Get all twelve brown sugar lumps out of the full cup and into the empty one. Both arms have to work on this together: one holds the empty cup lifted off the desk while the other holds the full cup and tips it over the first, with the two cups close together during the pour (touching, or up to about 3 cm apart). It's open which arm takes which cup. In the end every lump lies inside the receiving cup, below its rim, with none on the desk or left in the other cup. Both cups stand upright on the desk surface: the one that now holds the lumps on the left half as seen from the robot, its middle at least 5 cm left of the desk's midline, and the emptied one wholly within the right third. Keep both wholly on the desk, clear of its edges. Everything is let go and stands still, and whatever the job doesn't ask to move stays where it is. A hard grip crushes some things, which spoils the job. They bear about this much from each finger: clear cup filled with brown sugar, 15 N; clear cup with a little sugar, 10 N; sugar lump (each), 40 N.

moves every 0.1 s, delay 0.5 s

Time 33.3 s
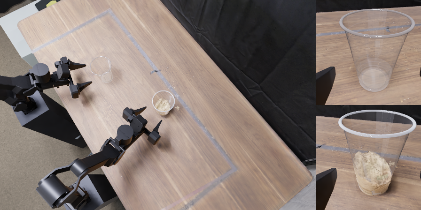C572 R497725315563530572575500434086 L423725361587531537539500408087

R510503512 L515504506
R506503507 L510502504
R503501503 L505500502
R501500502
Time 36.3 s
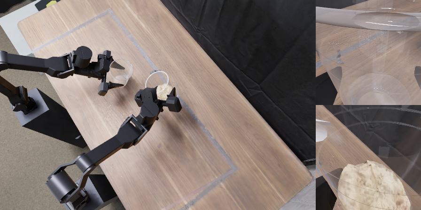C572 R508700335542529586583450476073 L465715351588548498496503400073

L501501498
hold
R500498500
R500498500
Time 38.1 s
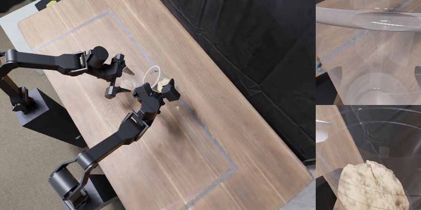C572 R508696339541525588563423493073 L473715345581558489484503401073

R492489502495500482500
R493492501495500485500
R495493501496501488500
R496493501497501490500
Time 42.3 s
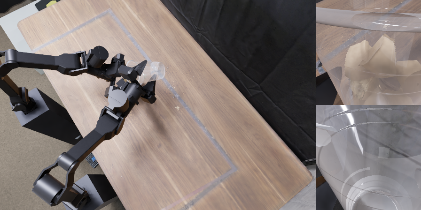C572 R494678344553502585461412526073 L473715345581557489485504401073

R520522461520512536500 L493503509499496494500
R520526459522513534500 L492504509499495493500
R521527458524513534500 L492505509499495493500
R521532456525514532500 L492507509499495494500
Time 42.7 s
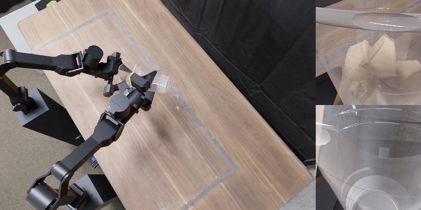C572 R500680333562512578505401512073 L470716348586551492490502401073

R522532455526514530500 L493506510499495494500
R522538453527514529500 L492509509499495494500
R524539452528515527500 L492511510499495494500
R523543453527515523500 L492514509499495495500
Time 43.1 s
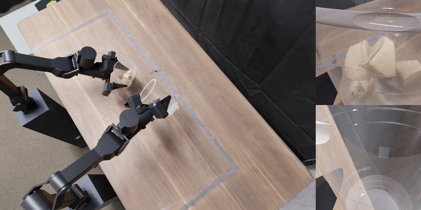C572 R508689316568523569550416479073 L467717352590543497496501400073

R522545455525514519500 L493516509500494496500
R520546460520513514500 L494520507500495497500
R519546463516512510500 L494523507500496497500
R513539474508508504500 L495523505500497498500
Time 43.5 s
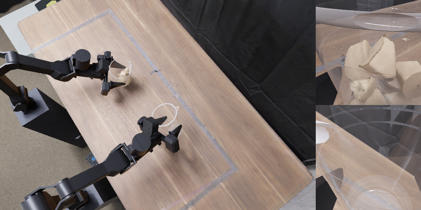C572 R517703297572528563568457441073 L464719355594534503503500400073

R508533483503505501500 L497522503
R504520493 L499515502
R502511496 L499510501
R501506499 L500508501
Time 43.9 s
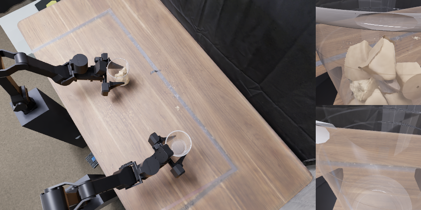C572 R525721279578528556559496419073 L461726359595529510510500401073

R500507500 L500507500
R500504500 L500505500
hold
hold
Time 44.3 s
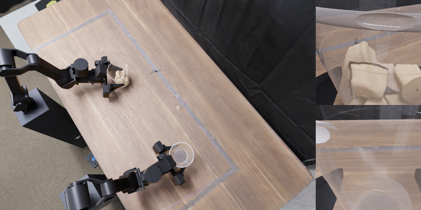C572 R528732273582527551553501415073 L460733360595527512512500401073

hold
hold
hold
R500500500500500500513 L500500500499499501513
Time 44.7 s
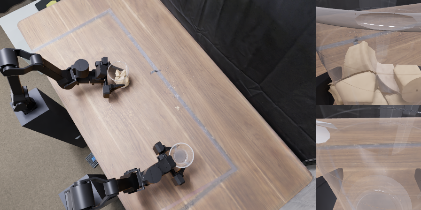C572 R528734273582527551553501415073 L460735360596527512512500401073

R500499500500501500513 L500500500499499501513
R500500500500501500507 L500500500500500500507
hold
hold
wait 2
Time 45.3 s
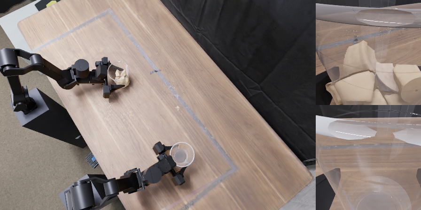C572 R528734273581527552553501415083 L460735360595528512512499401083

R495500496 L494500499
R490500493 L488499499
R478495486 L474494497
R469488482 L464489496
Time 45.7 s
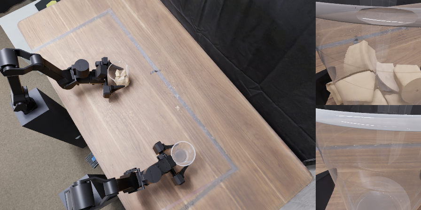C572 R528734273582526551553501415085 L460735360595528512513499401086

R465479479 L460479495
R467470479 L461471495
R476476486 L472476496
R486482491 L483483498
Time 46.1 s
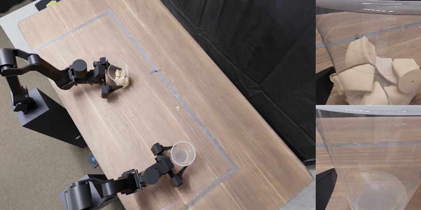C572 R525733271582527551553501415085 L457734360595528512513499401086

R494491497 L493491499
R498497499 L497497500
hold
hold
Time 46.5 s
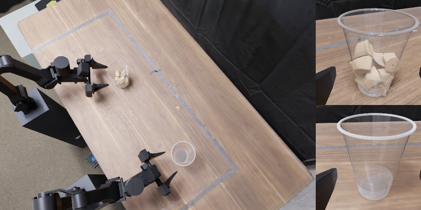C572 R512724263582526551552501415085 L442725358595527512513499401086

hold
hold
hold
hold
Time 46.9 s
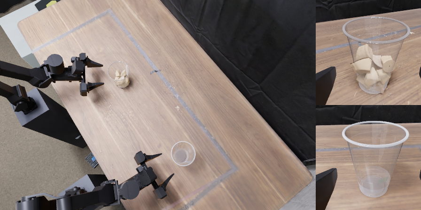C572 R510721261582526551553502415085 L439721358595527512513499401086

hold
hold
hold
hold
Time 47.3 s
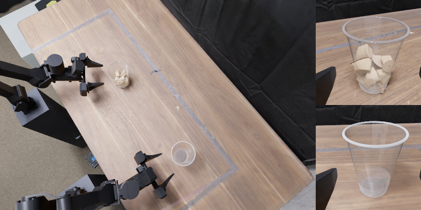C572 R510720261582526551553501415085 L439721358595527512513499401086

hold
hold
hold
hold
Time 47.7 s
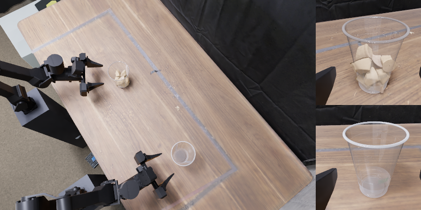C572 R510720262582526551553501415085 L439721358595527512513499401086

done
